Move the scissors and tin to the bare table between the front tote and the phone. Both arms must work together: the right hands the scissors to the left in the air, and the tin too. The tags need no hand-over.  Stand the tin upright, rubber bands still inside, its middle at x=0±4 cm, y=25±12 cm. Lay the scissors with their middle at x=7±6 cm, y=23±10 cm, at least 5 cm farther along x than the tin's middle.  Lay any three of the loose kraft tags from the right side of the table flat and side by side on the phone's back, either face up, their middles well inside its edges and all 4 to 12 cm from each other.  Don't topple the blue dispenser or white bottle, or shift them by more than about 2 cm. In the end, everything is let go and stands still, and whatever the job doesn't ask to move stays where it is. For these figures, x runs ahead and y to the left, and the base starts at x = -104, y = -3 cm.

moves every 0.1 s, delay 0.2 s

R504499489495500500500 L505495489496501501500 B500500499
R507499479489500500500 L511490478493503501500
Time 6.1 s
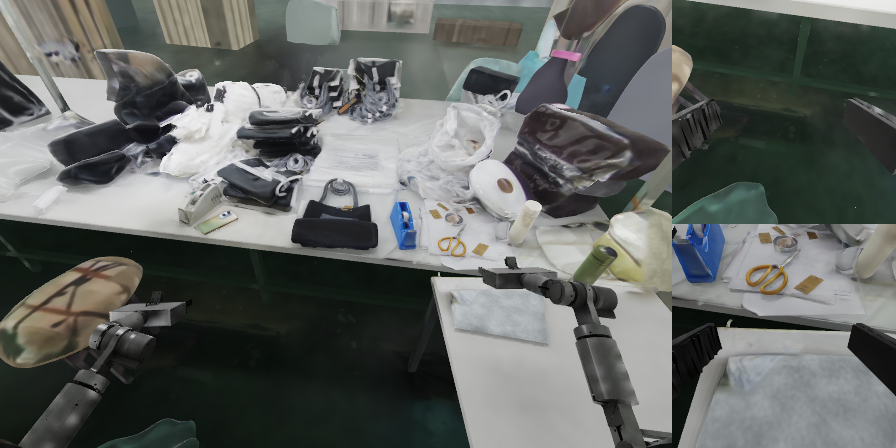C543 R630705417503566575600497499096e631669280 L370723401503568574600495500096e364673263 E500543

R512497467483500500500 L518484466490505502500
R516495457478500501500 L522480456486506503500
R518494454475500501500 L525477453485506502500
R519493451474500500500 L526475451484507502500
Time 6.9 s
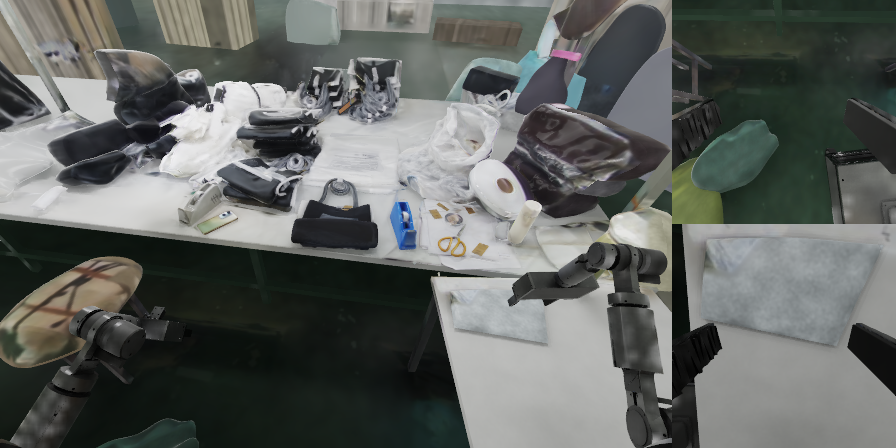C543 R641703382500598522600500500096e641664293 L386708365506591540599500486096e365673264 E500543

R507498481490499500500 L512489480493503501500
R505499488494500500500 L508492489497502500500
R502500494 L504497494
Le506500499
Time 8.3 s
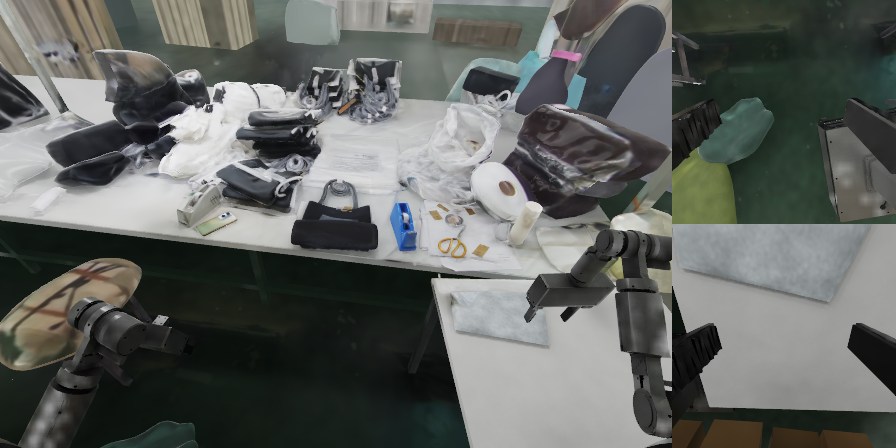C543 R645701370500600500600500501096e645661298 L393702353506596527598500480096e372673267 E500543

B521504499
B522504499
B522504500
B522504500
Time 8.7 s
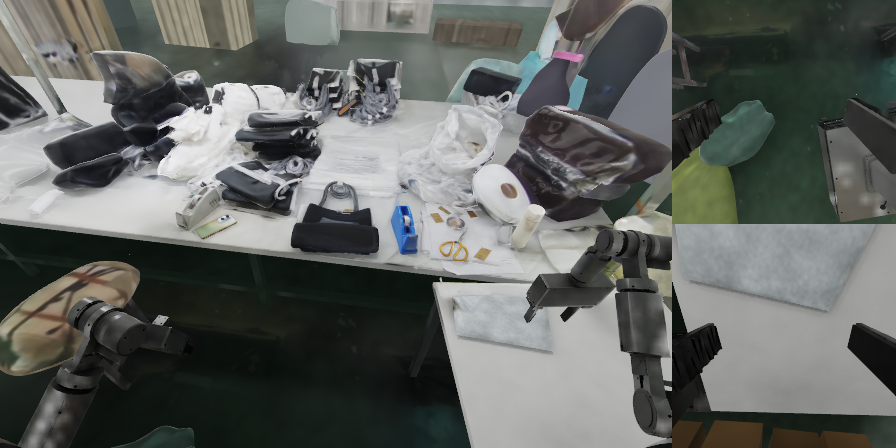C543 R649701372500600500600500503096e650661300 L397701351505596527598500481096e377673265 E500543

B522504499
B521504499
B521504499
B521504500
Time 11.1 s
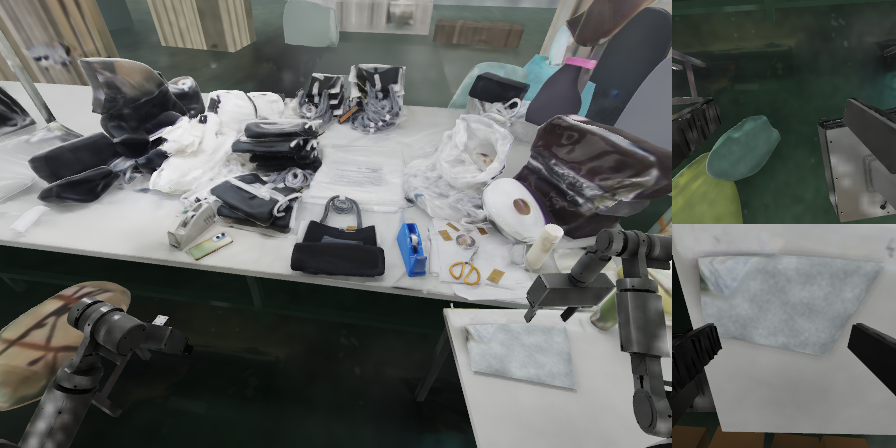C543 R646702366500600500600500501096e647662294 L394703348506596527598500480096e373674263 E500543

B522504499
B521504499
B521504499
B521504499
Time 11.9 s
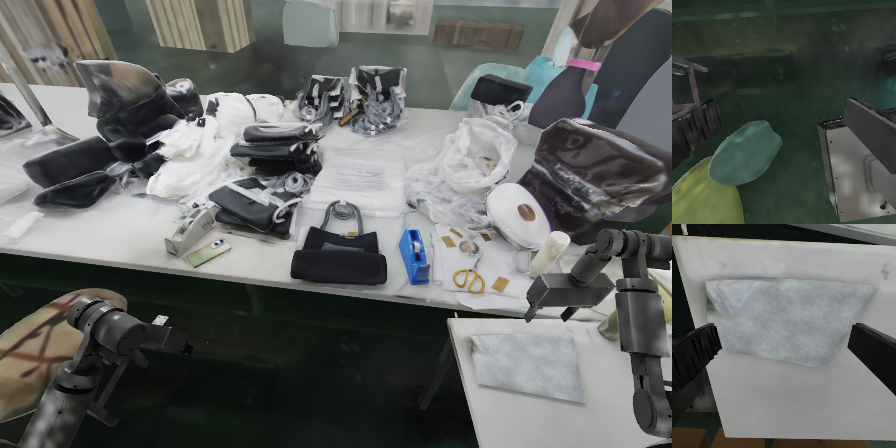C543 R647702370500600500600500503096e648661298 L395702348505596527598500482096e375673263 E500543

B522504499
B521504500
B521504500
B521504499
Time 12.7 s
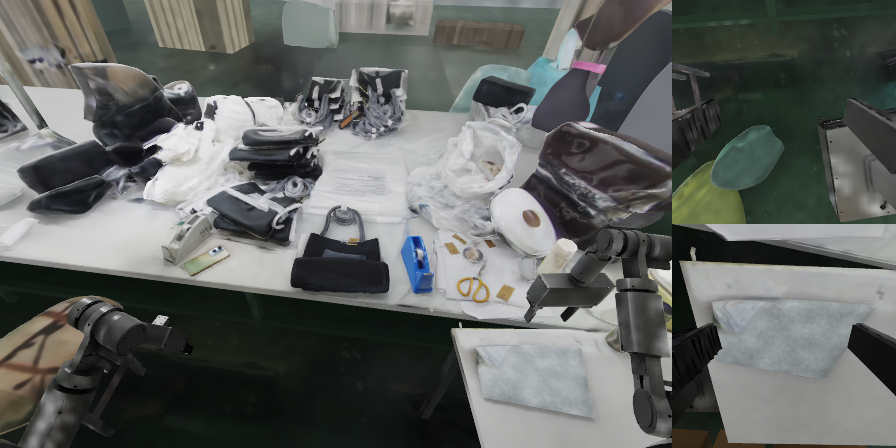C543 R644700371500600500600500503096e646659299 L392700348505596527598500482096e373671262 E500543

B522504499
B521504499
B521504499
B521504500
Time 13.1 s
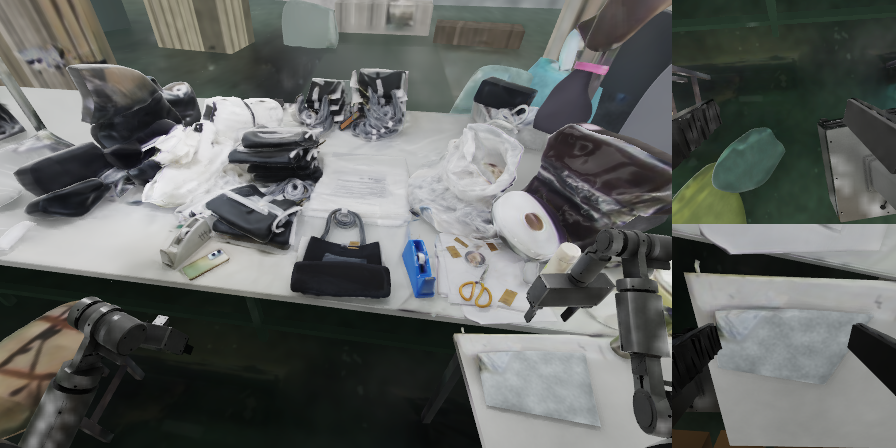C542 R646700369500600500600500502096e646659297 L393700349506596527598500481096e373671264 E500543

B521504499
B522504499
B522504499
B522504499
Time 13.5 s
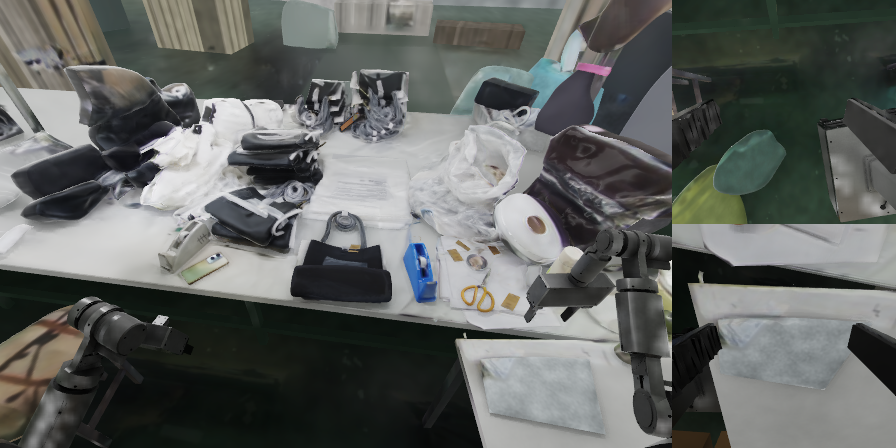C543 R648703371500600500600500502096e649662300 L396703352506596527598500480096e375675267 E500543

B522505500
B521505500
B521504499
B521504499
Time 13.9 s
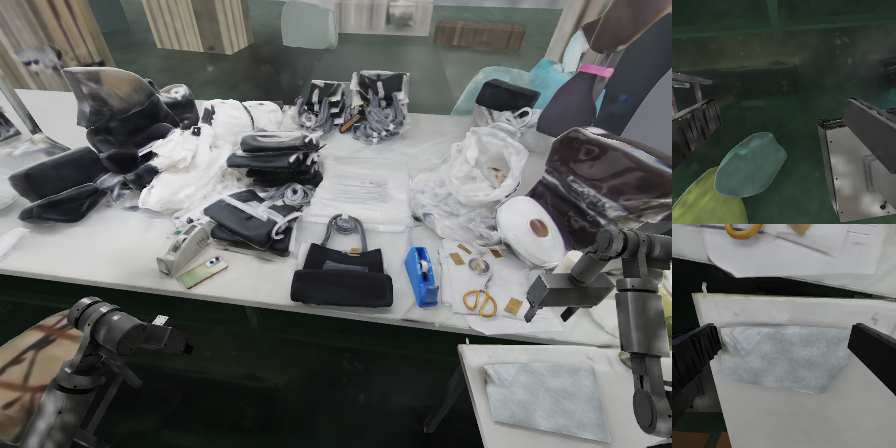C543 R643703368500600500600500502096e644662296 L390703347505596527598500481096e371674262 E500543

B521504500
B522504500
B522504499
B522504499
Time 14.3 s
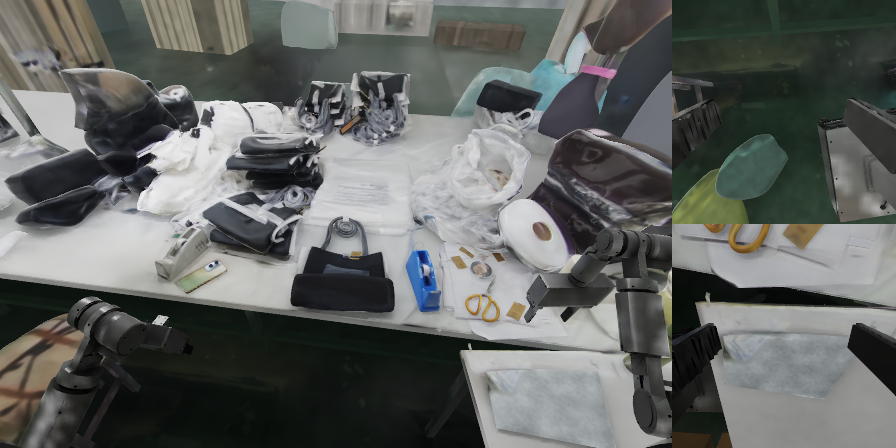C543 R648696370500600500600500502096e648656298 L395696351506596527598500480096e375668265 E500543

B522504499
B521504499
B521504500
B521504500
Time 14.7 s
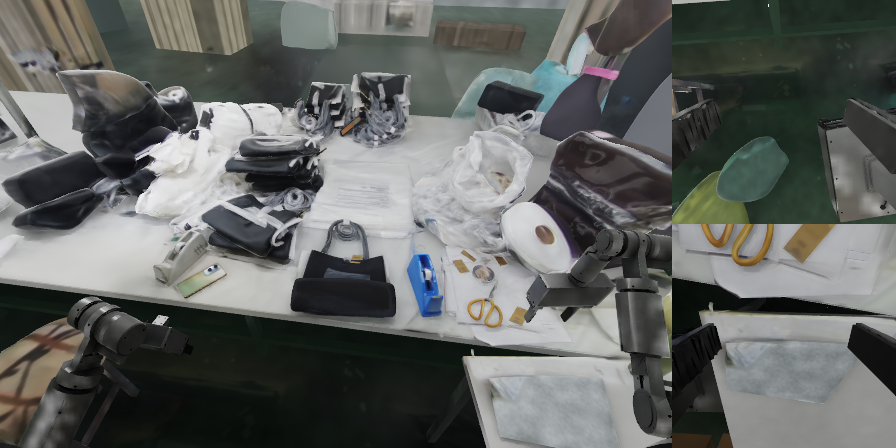C543 R645702371500600500600500502096e646661299 L393702350505596527598500481096e373674265 E500543

B521504499
B522504499
B522504499
B522504500
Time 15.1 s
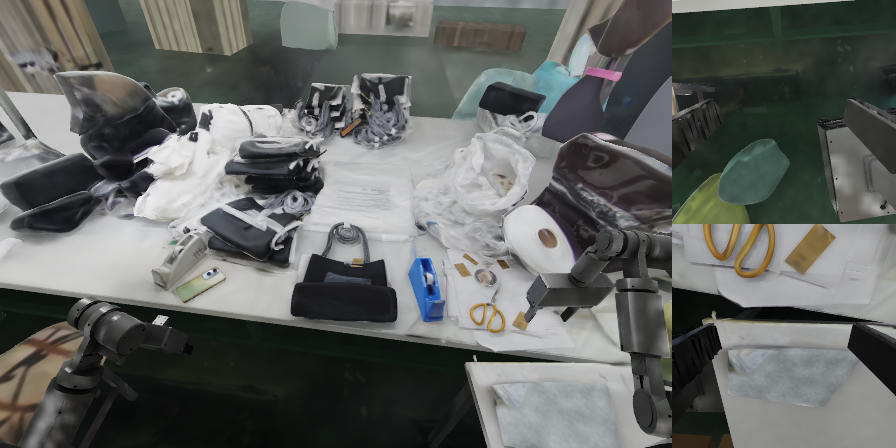C543 R646702370500600500600500502096e647661298 L394702349505596527598500481096e374673263 E500543

B522504500
B521504499
B521504499
B521504499
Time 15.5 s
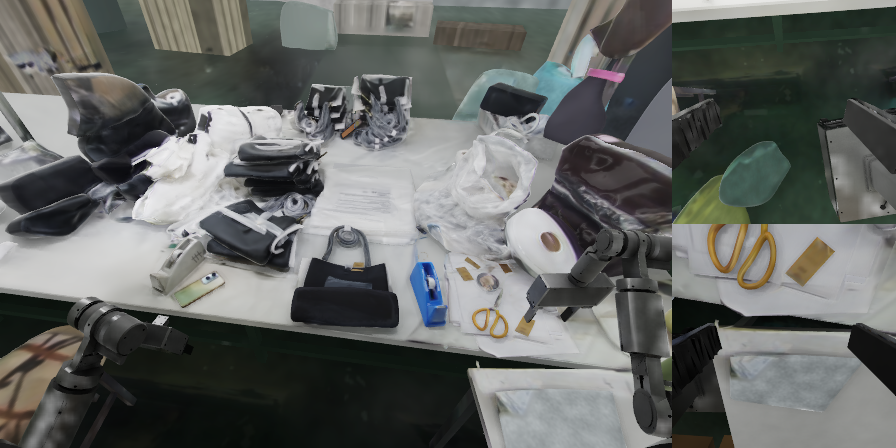C543 R645703369500600500600500503096e646662297 L393703348505596527598500481096e373675262 E500543

B521504500
B521504500
B522504499
B522504499
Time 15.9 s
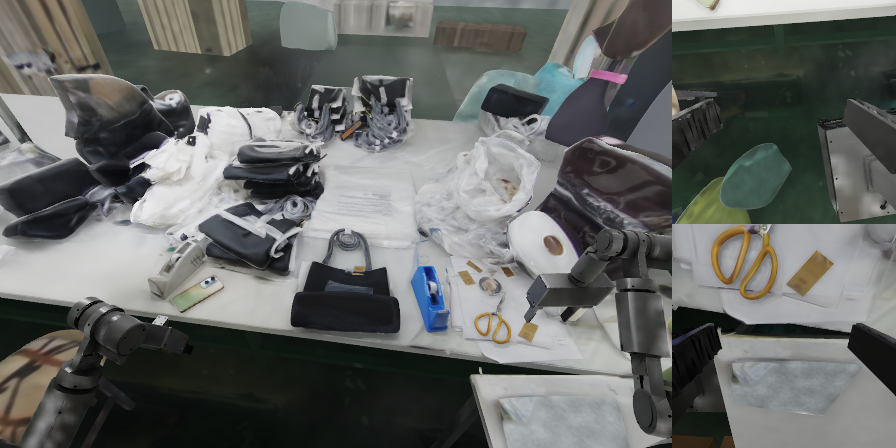C543 R646701370500600500600500503096e648660298 L394701348505596527598500481096e375672263 E500543

B522504500
B522504500
B521504499
B521504499
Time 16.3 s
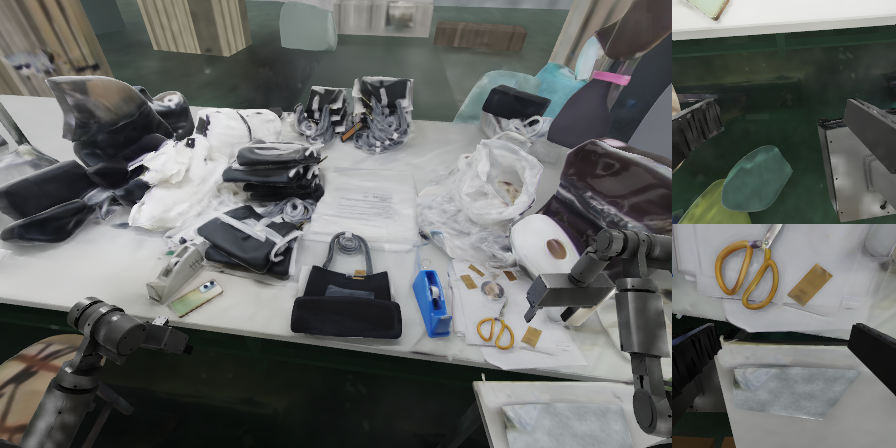C543 R650701371500600500600500502096e651661299 L398701350505596527598500481096e378673265 E500543

B521504499
B521504499
B522504500
B522504500
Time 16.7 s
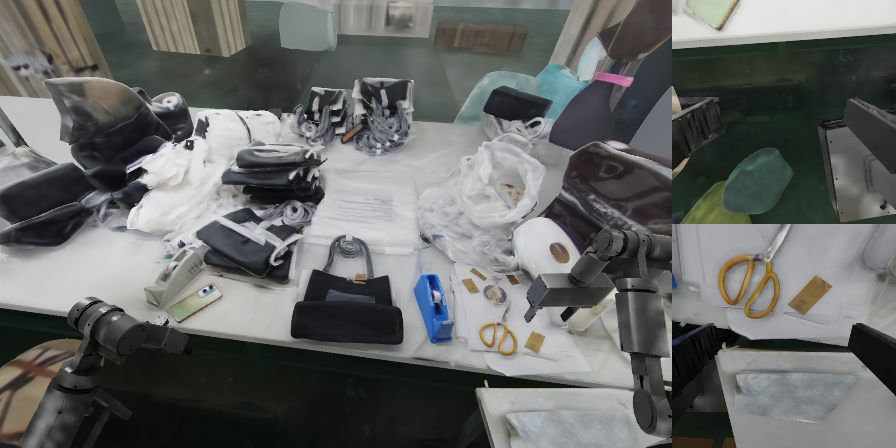C542 R645700370500600500600500502096e646660298 L393701351506596527598500480096e373672265 E500543

B522505499
B522505499
B521504500
B521504499
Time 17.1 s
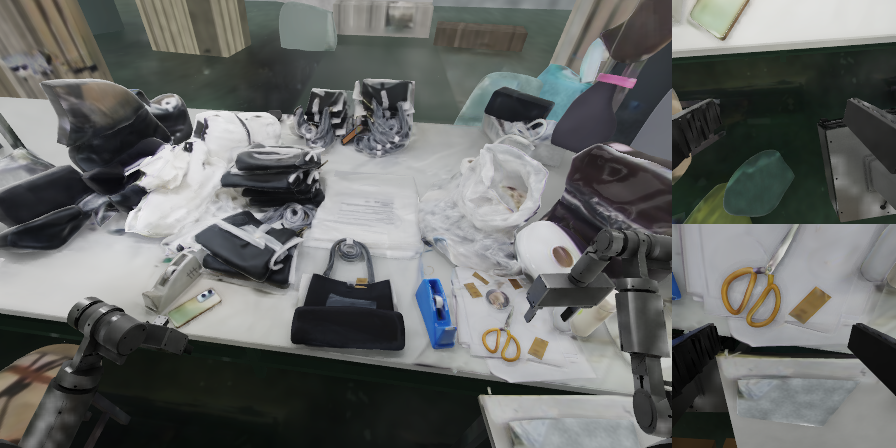C543 R646698370500600500600500503096e647657298 L394698349505596527598500481096e374669263 E500543

B521504499
B521504499
B522504499
B522504500
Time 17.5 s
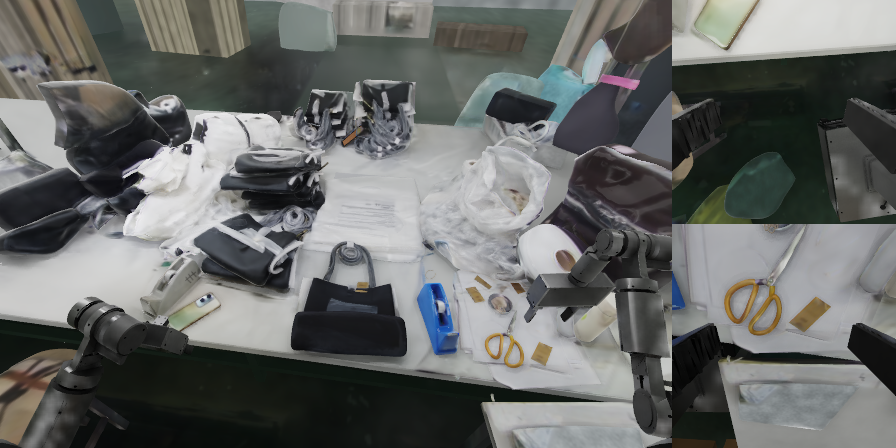C543 R647703369500600500600500502096e648662297 L395703349505596527598500481096e375675263 E500543

B522504500
B522504499
B521504499
B521504499
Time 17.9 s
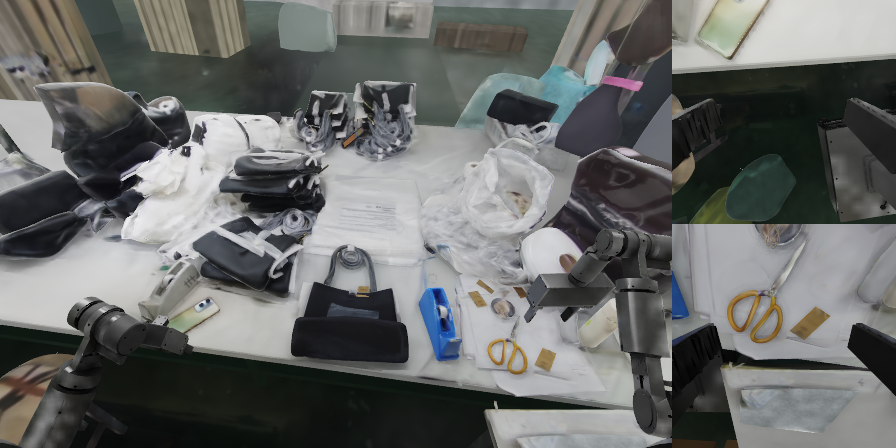C542 R645699371500600500600500502096e646658299 L393699351506596527598500481096e373670266 E500543

B521504499
B521504499
B522504500
B522504500
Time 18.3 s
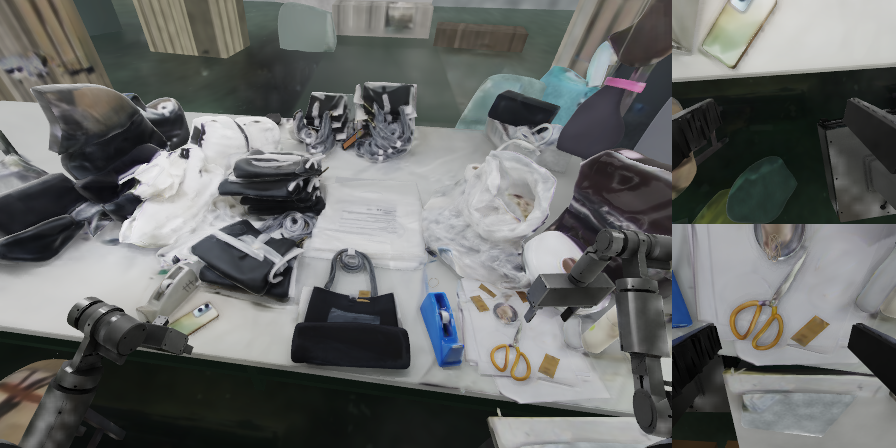C543 R643701373500600500600500503096e645660301 L391701349505596527598500482096e372672264 E500543

B522504499
B521504499
B521504499
B521504500
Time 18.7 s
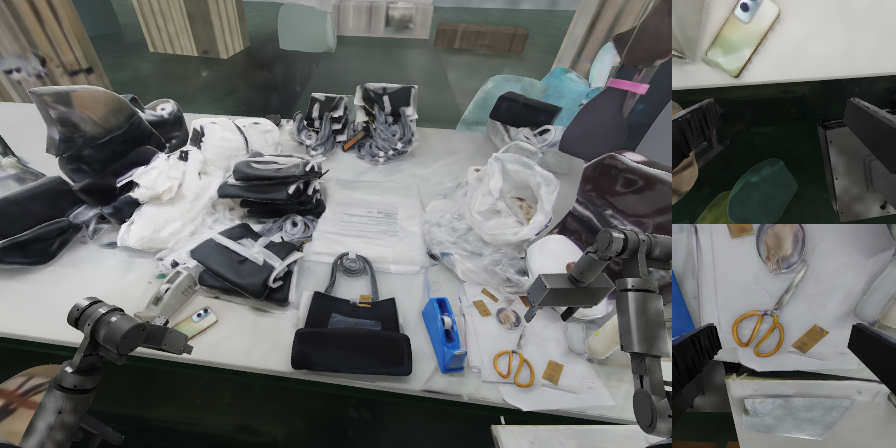C543 R642701371500600500600500503096e643660299 L390701349505596527598500481096e370672264 E500543

B521504500
B522504499
B522504500
B522504499
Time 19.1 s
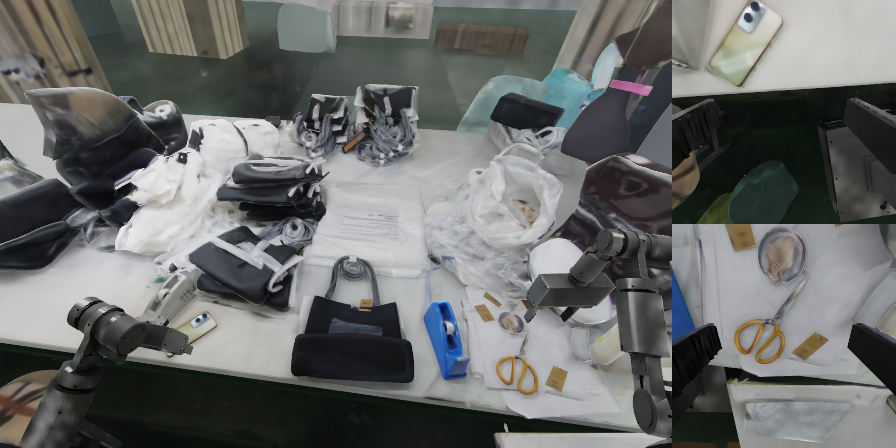C543 R649699369500600500600500503096e650659297 L397700348505596527598500481096e377671262 E500543

B522504499
B521505500
B521505500
B521504499
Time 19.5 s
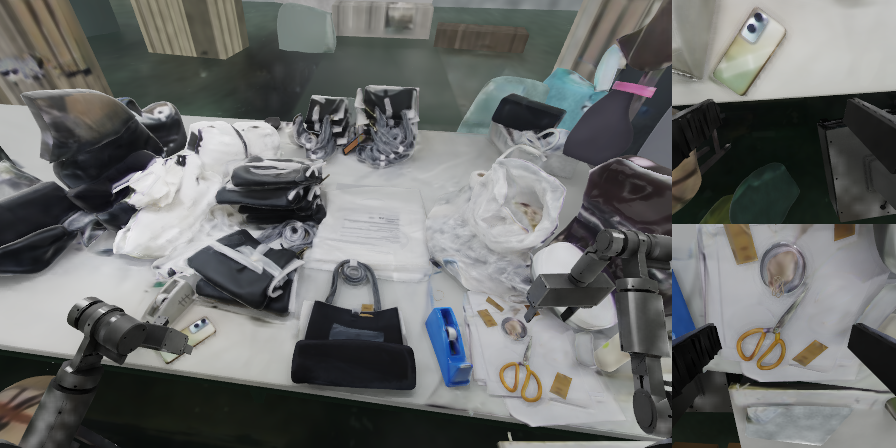C543 R650703371500600500600500503096e652662299 L398703348505596527598500482096e379674263 E500543

B521504499
B517503499
B512503500
B507502500
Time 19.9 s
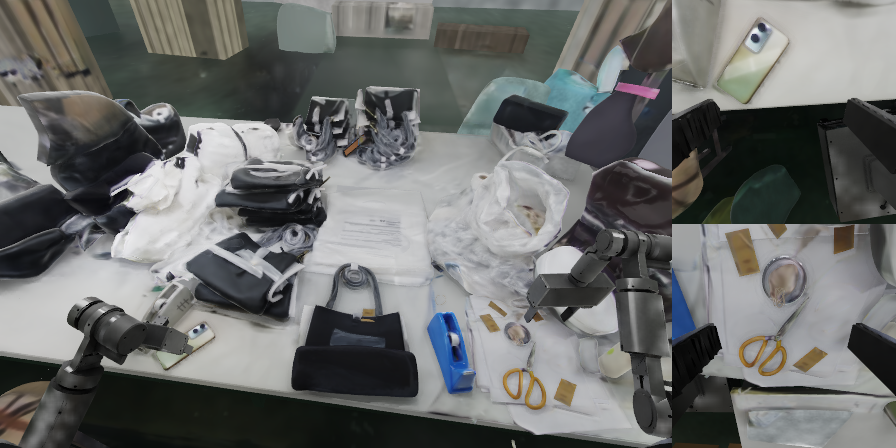C543 R648700369500600500600500501096e648659297 L395700352506596527598500479096e374671267 E500543

hold
hold
hold
hold
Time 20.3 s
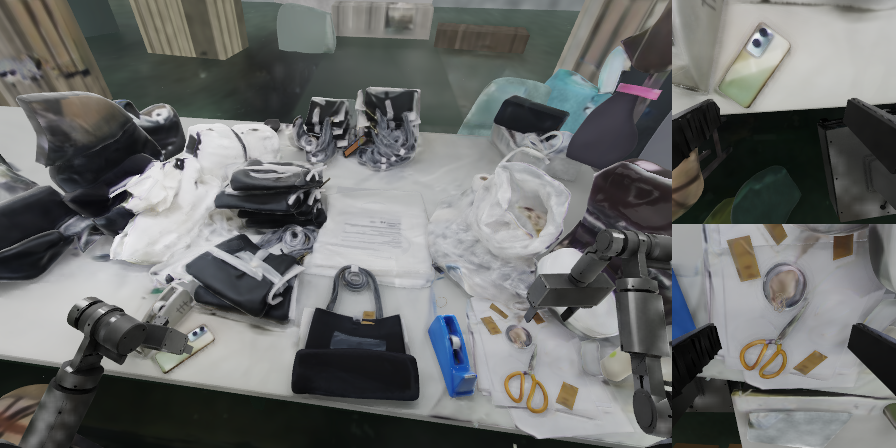C543 R647697368500600500600500503096e648656296 L395697346505596527598500481096e376669260 E500543

R500511505
R500522510
R500533513
R500542516
R499538514
R499531512
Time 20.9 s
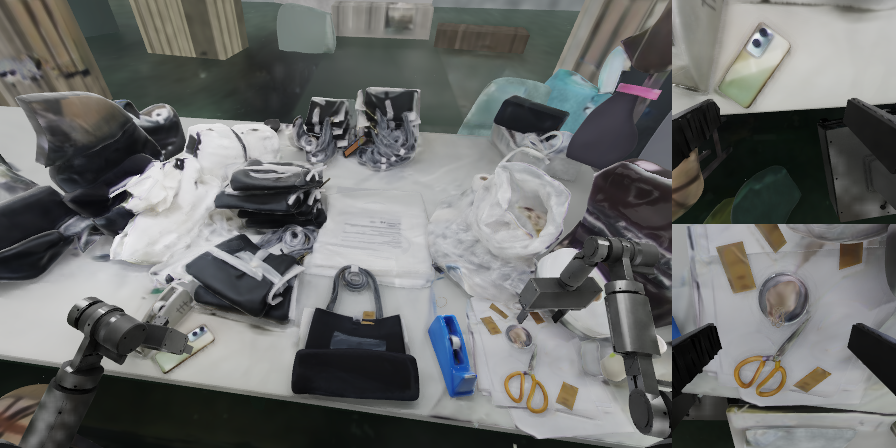C543 R648709373500600501600500503096e647657296 L395697346505596527598500481096e376669260 E500543

R500521509
R500514505
R499507502
hold
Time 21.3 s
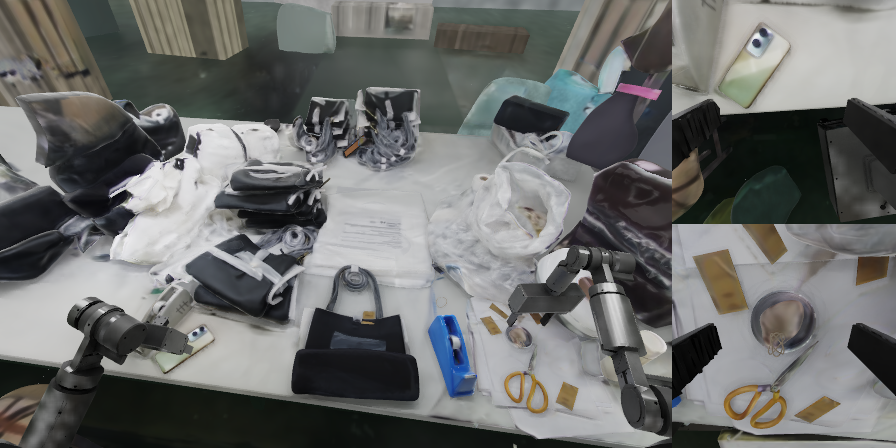C543 R647721378500600500600500503096e645657298 L395697346505596527598500481096e376669260 E500543

hold
hold
R501510501
R501520501
R500522499500501500500
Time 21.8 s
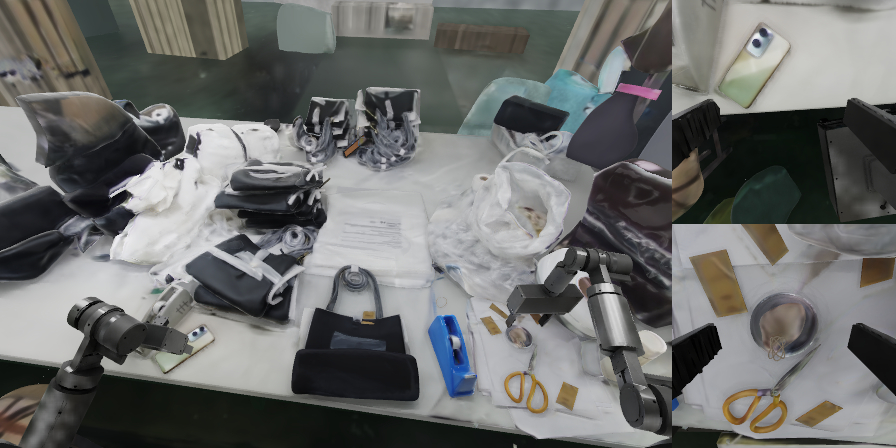C543 R647723378500600500600500503096e644657298 L395697346505596527598500481096e376669260 E500543

R500522499
R500518499
R500514499
R500512500
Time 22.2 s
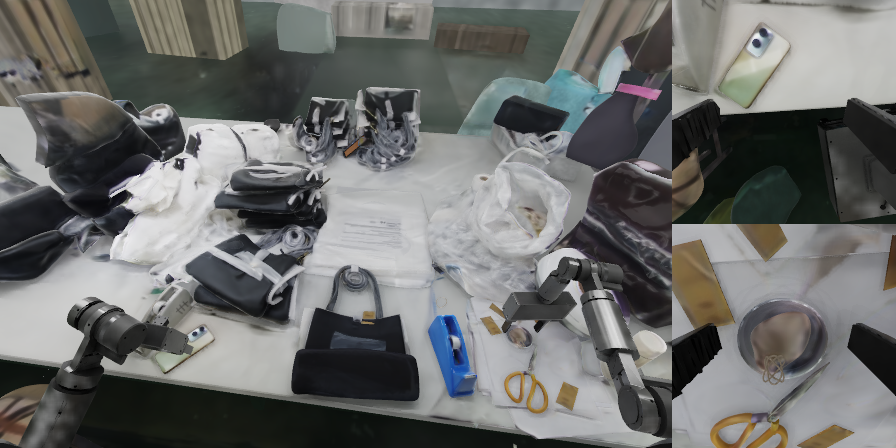C543 R648732379500600501600500502096e643657298 L395697346505596527598500481096e376669260 E500543

R499511500
R499506500
hold
hold
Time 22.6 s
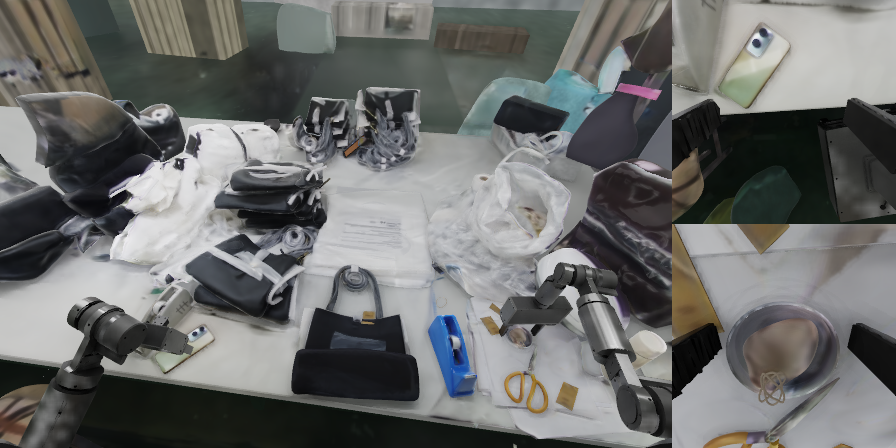C543 R647737378500600500600500502096e643657298 L395697346505596527598500481096e376669260 E500543

hold
R500501498500500501474
R500502497500500501474
R501501498500500500493
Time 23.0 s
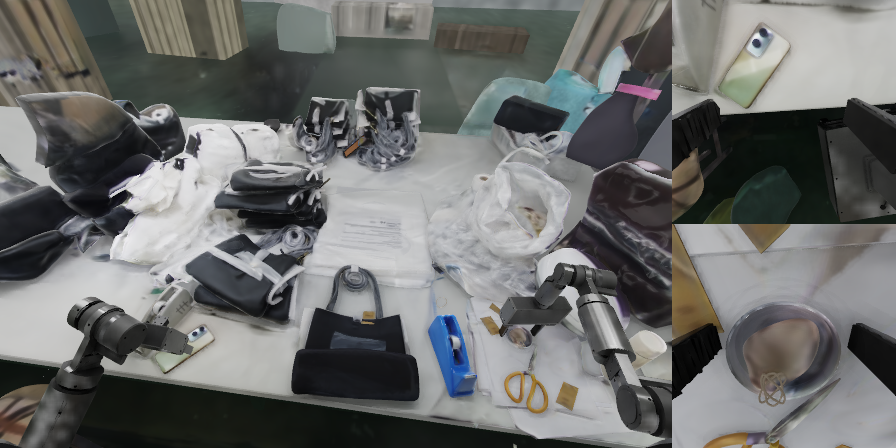C543 R647737378500600500600500502096e643657298 L395697346505596527598500481096e376669260 E500543

R501500499500500500494
R500500500500500500494
R500500500500500500504
hold
R499488499500500499490 L511502500501503500500
R497475499 L523504500502507499500
R487465497500505500490 L537506498503511498500
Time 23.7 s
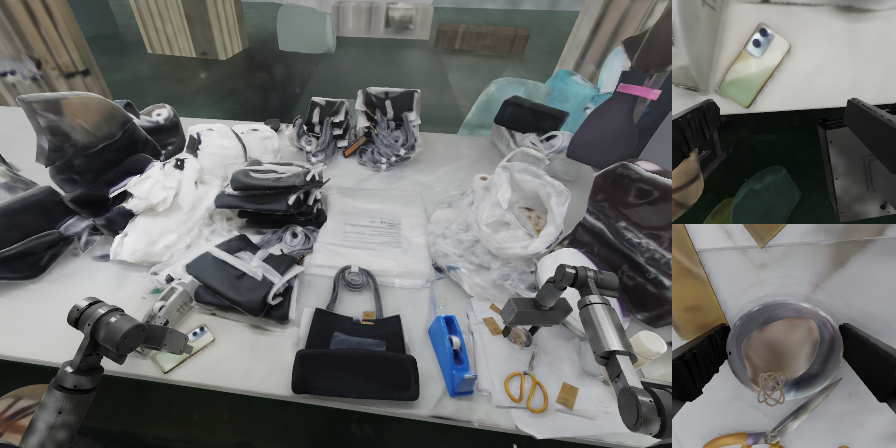C543 R647738378499600501600501502077e643657297 L395697346505596527598500481096e376669260 E500543

R478457493500511500490 L548508497504514498500
R465458490500514500490 L554509496504516497500
R455461488500516500490 L556509497505516497500
R448474486501521500490 L557508497505516497500e516499492
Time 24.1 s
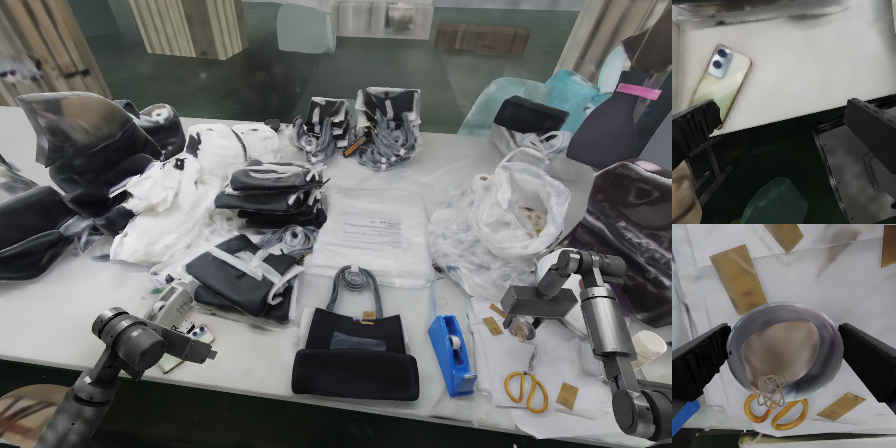C543 R642722376500600500600500493076e641658296 L411700346512594531594499466096e378669257 E500543

R442485484501525500490 L557508496505517497500e517499495
R439494481500524501490 L558507496505517497500
R438499481500523501490 L557506496505516497500
R439500481500523500490 L557505498505515497500
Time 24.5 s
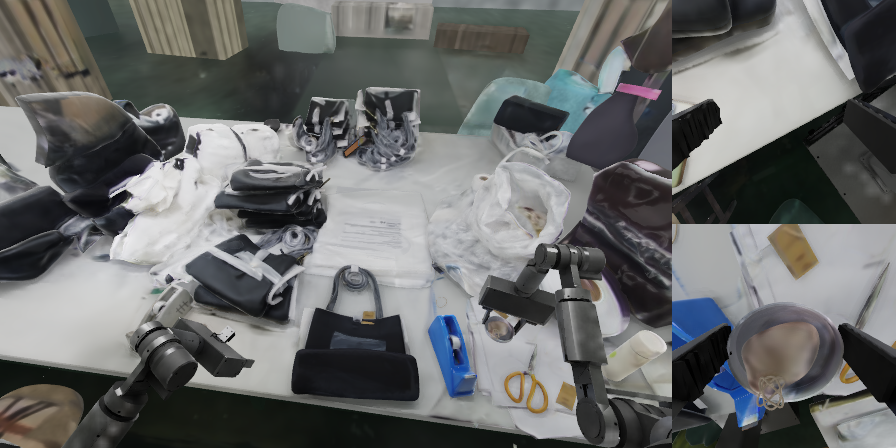C543 R616710368500600500590500456076e621661293 L440704345527590534580498440096e385668255 E500543

R438501481500522500490 L557505497504516497500
R438500481500521501490 L557504497503514497500
R438500481500520501490 L557504498503512497500
R438500480500520501490 L558502498502512496500
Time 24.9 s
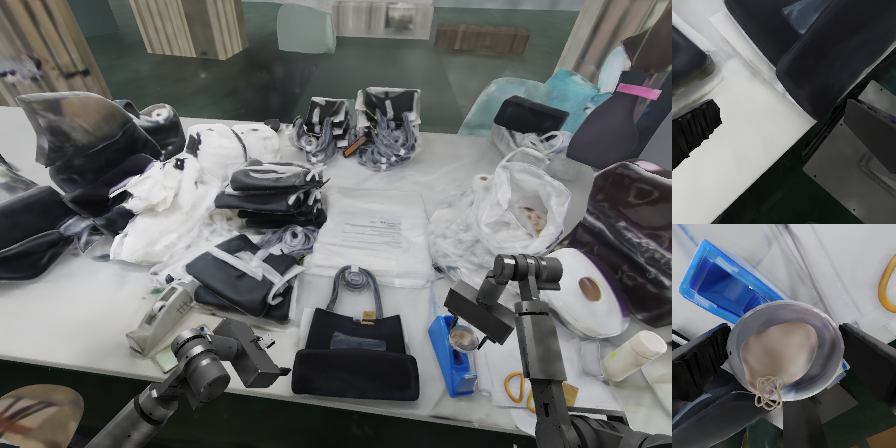C543 R593710361501600500571500430076e602661286 L463706344539586532565499424096e390668257 E500543

R438500480499520501490 L558502497502512496500
R444500482499517500490 L558501498502512496500
R450499484500516500490 L557500498502512496500
R460499488500513501490e486494492 L557499498503512496500e519490528
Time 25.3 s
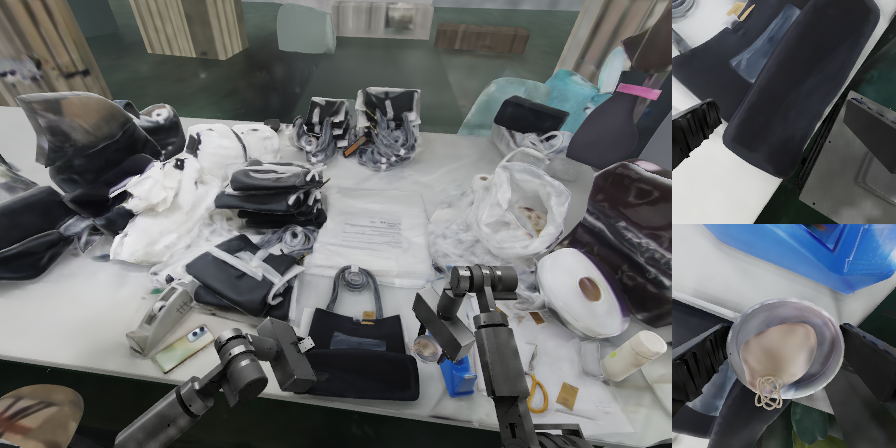C543 R564710351500600500541500409077e581656276 L492707342550582526547499412096e400665265 E500543

R470500490500509501490e496499497 L557499497502512496500e519488531
R485501495500505499490 L548500500502511497500
R492500497 L543500502502509497500
R496499499 L537500503501505499500
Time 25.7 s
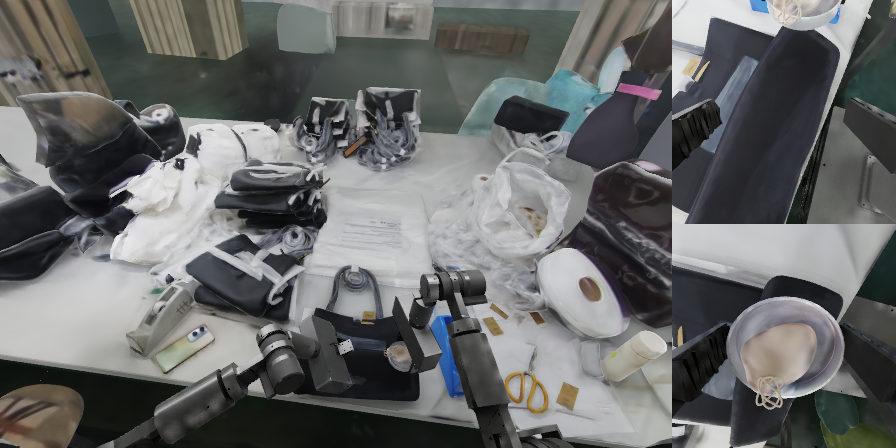C543 R548710346500600500524500403078e574653273 L517708341560578518530499405096e410660276 E500543

Re512506505 L531501504e519485520
Re515508507 L530502506e517484521
R503501502 L527503508
L520501505
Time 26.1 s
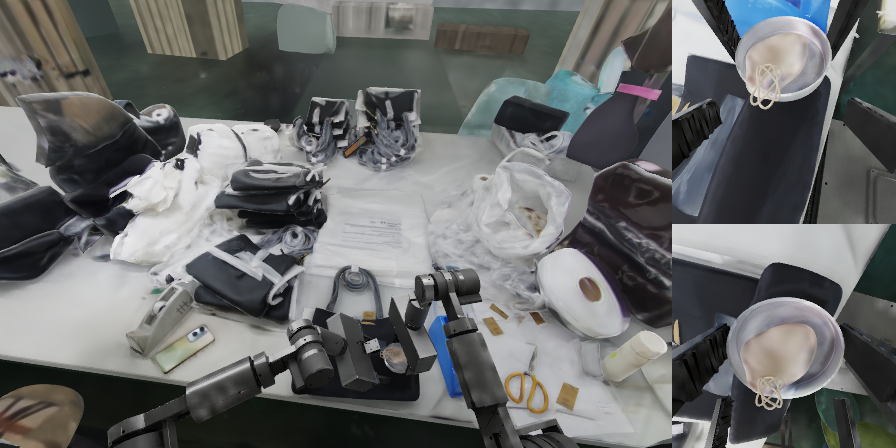C543 R546710346500600500524500403078e575654274 L533709343562577515524500403096e419654284 E500543

L514500503
Re508504503 L507500502e502495509
Re508504503 Le496499507
hold
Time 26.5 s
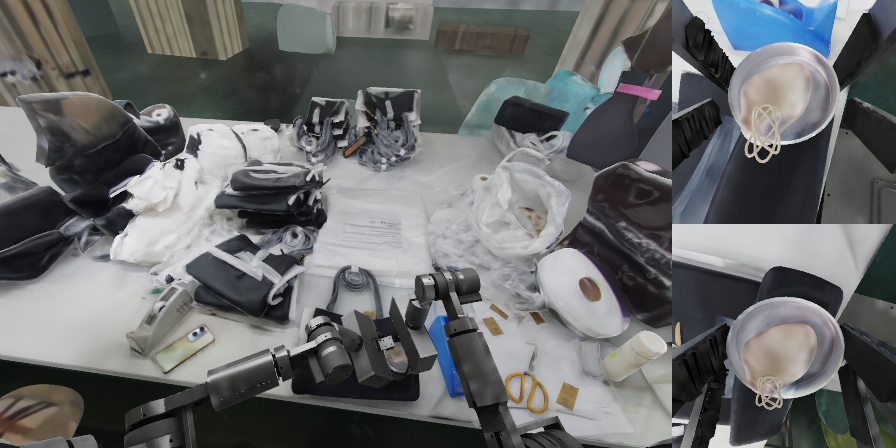C543 R547710346500600500524500403077e576654275 L541709345562577515523500403096e426648288 E500543

hold
hold
hold
hold
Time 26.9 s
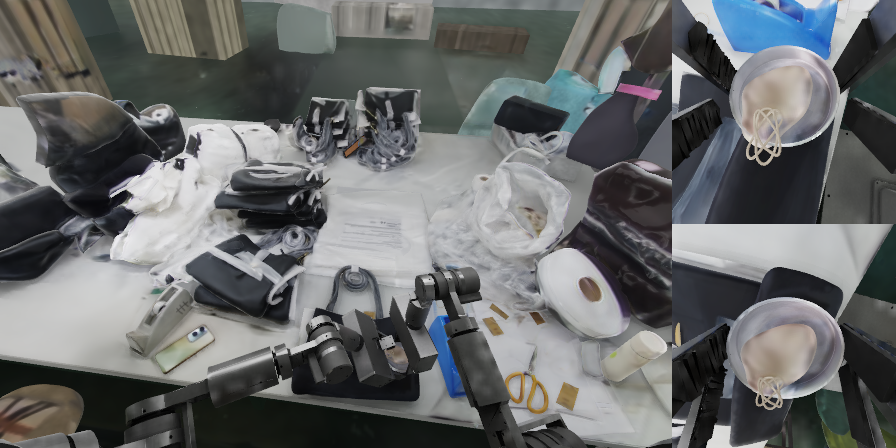C543 R547710346500600500524500403077e577655275 L541709345562577515523500403096e425648290 E500543

hold
hold
hold
L500500500500500500470
L500500500500500500470
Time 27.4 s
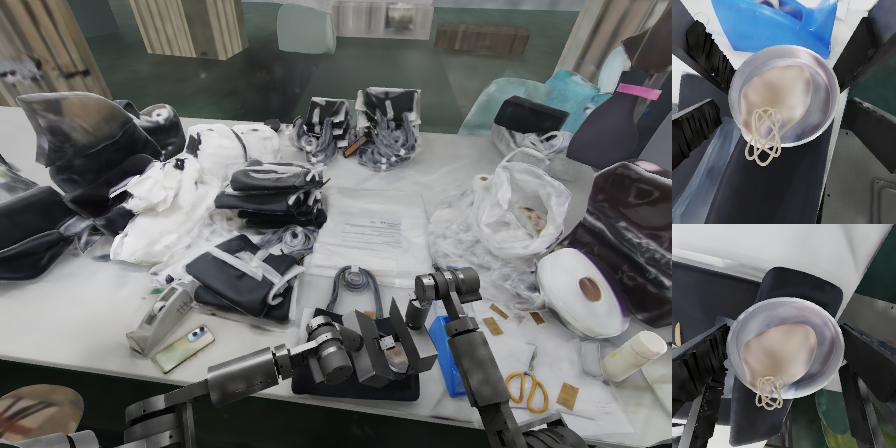C543 R547710346500600500524500403077e577655275 L541709345562577515523500403096e425648290 E500543

L500500500500500500491
L500500500500500500491
L500500500500500500491
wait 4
R500500499500501500519
R500500499500501500519
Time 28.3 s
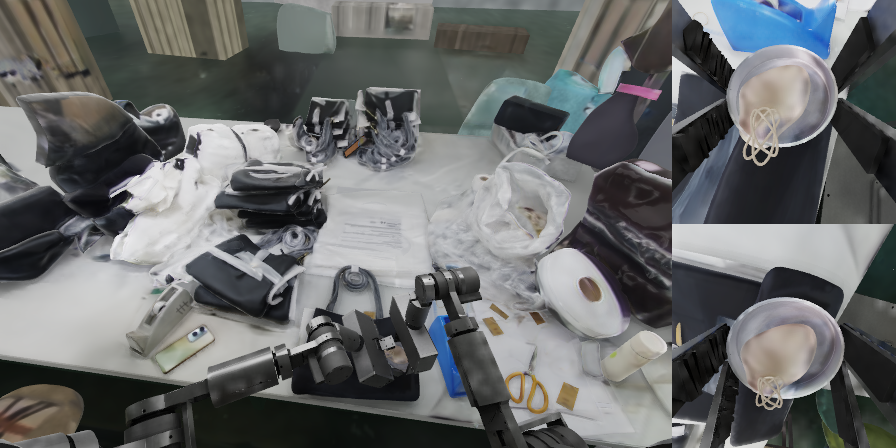C543 R547710346500600500524500403077e578655276 L541709345562577515523500403075e425648290 E500543

R503498501500500500505 L496500500
R507496502e511505505 L491501500e486504508
R520493502500499500500e518508505 L476503500e471512507
R533490503501498500500 L463504501501499500490
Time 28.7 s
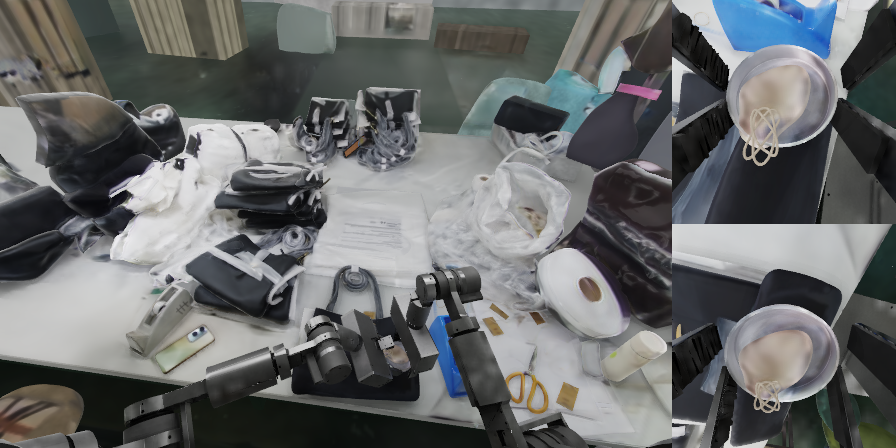C543 R548709346500600500523500403095e579656276 L540709345562577515523500403075e423649290 E500543

R543495499501493500500 L452506500
R551499494500488500500 L443507499499499500490
R555501493500487500500 L441507500499498500490
R557501493500487500500 L440507500
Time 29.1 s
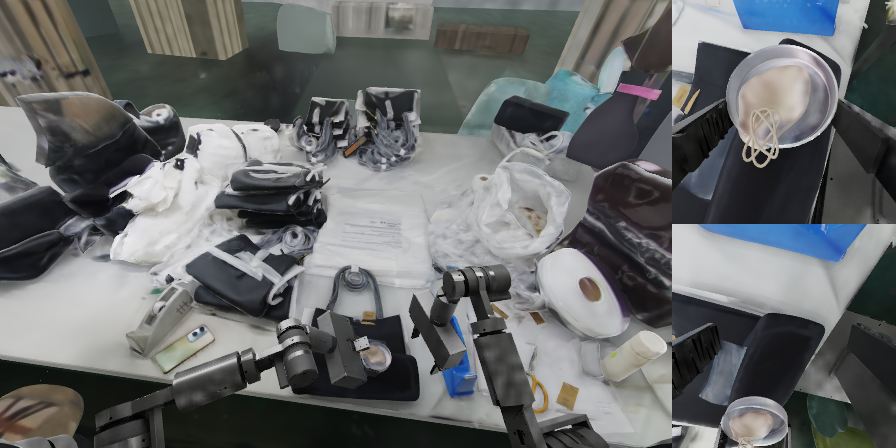C543 R560706346500600500530500405095e587659277 L526710345562577516524501403075e409656290 E500543

R557501492500487500500 L440507499
R557501492501487499500 L441507500500498500490
R557501492501488499500 L441509500
R557502492500488500500 L441510499
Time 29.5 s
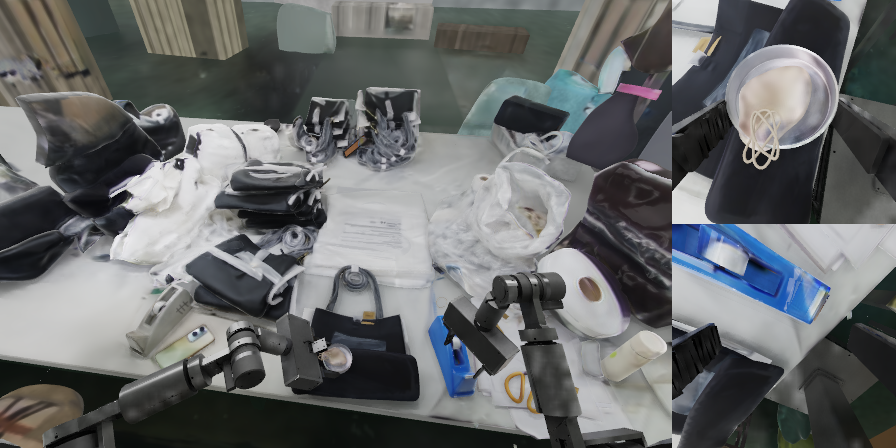C543 R588706343499600500553501415095e609666274 L496713345562576517527500404075e383663285 E500543

R557502491500489500500 L442516500500499500490
R557501491500489499500 L444522500500498500490
R557502492500489499500 L451527499
R557503492500489499500 L457529499
